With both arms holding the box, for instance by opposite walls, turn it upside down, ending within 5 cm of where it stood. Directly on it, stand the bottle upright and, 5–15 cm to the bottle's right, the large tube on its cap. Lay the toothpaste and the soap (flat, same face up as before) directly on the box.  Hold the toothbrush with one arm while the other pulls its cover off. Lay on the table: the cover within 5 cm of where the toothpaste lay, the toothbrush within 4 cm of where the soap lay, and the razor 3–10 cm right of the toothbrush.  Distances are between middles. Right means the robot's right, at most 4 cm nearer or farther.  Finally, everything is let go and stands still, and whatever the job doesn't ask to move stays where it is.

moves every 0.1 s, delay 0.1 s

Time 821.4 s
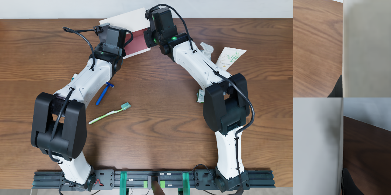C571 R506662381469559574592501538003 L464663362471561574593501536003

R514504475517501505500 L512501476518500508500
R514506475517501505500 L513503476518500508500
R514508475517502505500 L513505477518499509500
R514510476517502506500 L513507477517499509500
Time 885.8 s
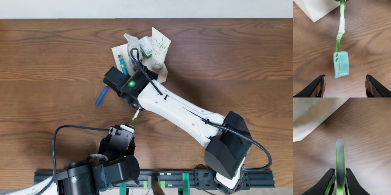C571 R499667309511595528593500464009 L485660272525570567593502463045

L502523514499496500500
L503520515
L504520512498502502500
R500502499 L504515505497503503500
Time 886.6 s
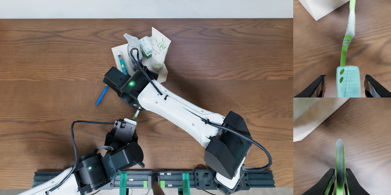C571 R499667309511595528593500464009 L486668279520570569595503468040

L503502497498502499484
L503501497498501499484
L502500498499501499484
L501499499499500499486
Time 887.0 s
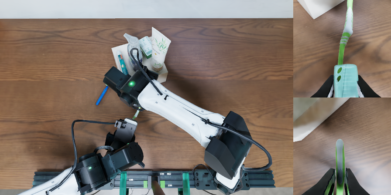C571 R499667309511596528593500464009 L486669278522571567594502467020

L501499499500500499488
L501500499499500499492
L501500499499500500492
L500496496500500498492
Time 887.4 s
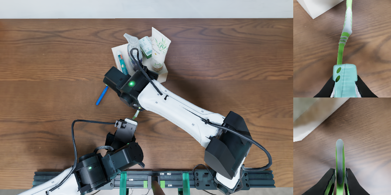C571 R499667309511596527593500464009 L486669278522571567594502467019

L500491493502500495490
L498493489501500495490
R502501502 L496495487501499496490
R503500506503500499491 L494498484501498498490
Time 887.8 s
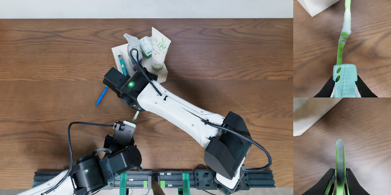C571 R498667306509597524594500465009 L485668275524571567594500466019

R505499509504501498491 L493500480501499500490
R508499512505501497491 L493501476
R512498516506503496491 L493502473499499499490
R530500526508505494492 L489502493498499498490
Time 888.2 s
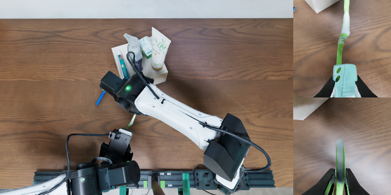C571 R494669301504598517595502469009 L481668269521568570595503468019

R547502536511507493492 L486501513497499497490
R550500538512507492492 L486503516497501500490
R557497533511505490491 L479504521500505506490
R566499534511504488491 L471505528501503507490
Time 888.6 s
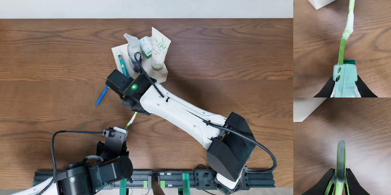C571 R496670305499598519593508464009 L481667273528570566594493467019

R575502533510504486491 L464507534502502509490
R570501527508502483491 L467508525503500512490
R565502522507500480491 L468509516504496514490
R573505524507500479490 L458511523504491514490
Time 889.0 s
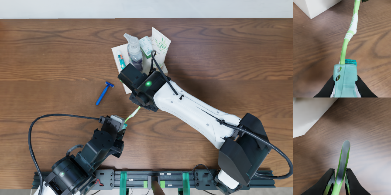C571 R502671309494598520590514459011 L480667279539569560589488455019

R580505526508499479490 L448511535504488513490
R563501515504496488491 L454509538504494511490
R530491508504495498491 L480507521501506506490
R521489506504496502491 L486510516499511504490
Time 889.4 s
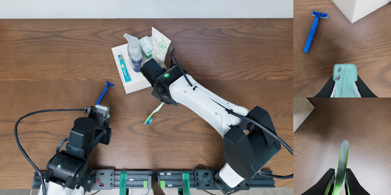C571 R527676316516596524590496456010 L461670291519571568596500473019

R525493507503497503491 L484508519500512502490
R532496507502499503491 L479510524500511501490
R523495505501498503491 L489505517501511500490
R521495504501497504491 L490501518503512500490
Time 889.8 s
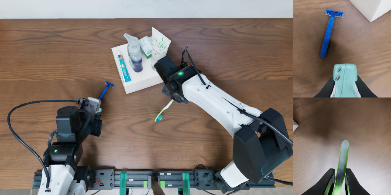C571 R537677319518595524589495454010 L454676297520575564596499471019

R522496506502497504491 L484498524505511500490
R529497507502499504491 L476497531505510500490
R518495504501498505491 L484496524504510500490
R517496503501497505491 L483495524506511500490
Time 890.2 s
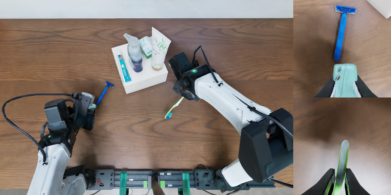C571 R548679322519595524587494452010 L446679303525575561594497466019

R519496505502497506491 L478494528507510501490
R526498507501498506491 L472498531506510501490
R517496504501497506491 L480496524506509501490
R516496505502496506491 L479495525507509501490
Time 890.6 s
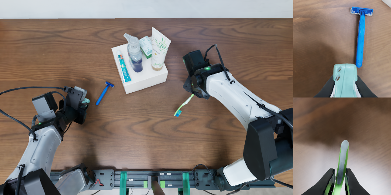C571 R558681324520595523586494450010 L438682310529574560592496461019

R518498506502496506491 L475495528507508501490
R525499508502498506491 L468497533506507501490
R515497505502497505491 L477496526506506501490
R513501505501496505491 L477496526506506501490
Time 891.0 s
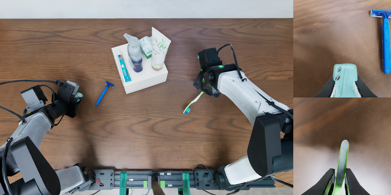C571 R568682327520595524585495448010 L429683317531573561590497457019

R514506505501496505491 L475496527505505501490
R518509506501497505491 L471497529504503501490
R514511503499497505491 L476497525503503501490
R503516500498496505491 L485503517503503500490
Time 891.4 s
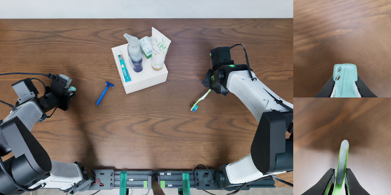C571 R576684329521594525585496447010 L421685325531573561590498456019

R496518499499496506491 L491508512503503500490
R493519498499496506491 L494510509503502500490
R493517497499497506491 L495508509503502500490
R492514498499497505491 L495506508503501500490
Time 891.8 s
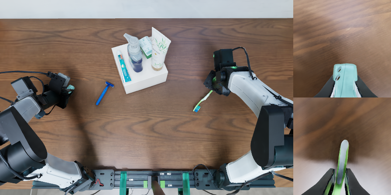C571 R577689330520595525585496448010 L420689326532573561589498455019

R492512498499497505491 L495505507
R492511499499497505491 L496505506
R493511498499497505491 L496506506
R493511498499497505491 L497507505
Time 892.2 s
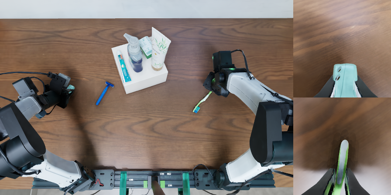C571 R577691330520595525585496448010 L419691327532572561589499455019

R493509498499497505491 L497504504
R492506498499498505491 L498501504
R493506498499498505491 L498499504
R493506498499498505491 L498499504
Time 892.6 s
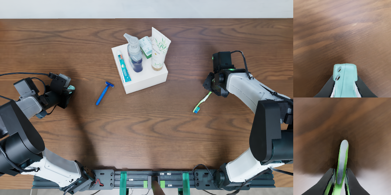C571 R577692330519595525585496448010 L419692327532573561589499455019

R493505498499498505491 L498499504
R493505498499498505491 L498499504
R493505498500498504491 L498499503
R494504497500498503491 L498499503
R495504497499499503491 L499499502
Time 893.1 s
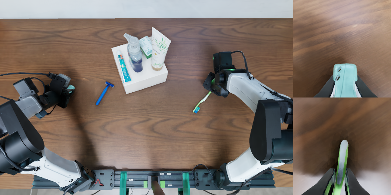C571 R577692330518595526586498448010 L418692328533571562589499454019

R495504496499499502491 L499499501
R495504496499499502491
R495504496499499502491
R496504496499499502491
R496504496498499502491
R495504496498499502491
R495503497499499502491
R495504496498499502491
R497502498498499502491
R499501499499499502491
R499501500499499502523 L500500500500500500522
R499501499499499502523 L500500501500500500522
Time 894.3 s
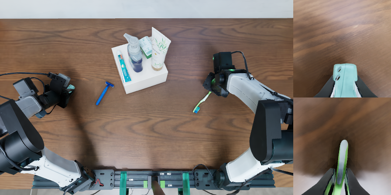C571 R577693330517595526586499449023 L418692328533571562589499454031

R499501500499499502517 L500500501500500500515
R500498500
R500497501
R500497501
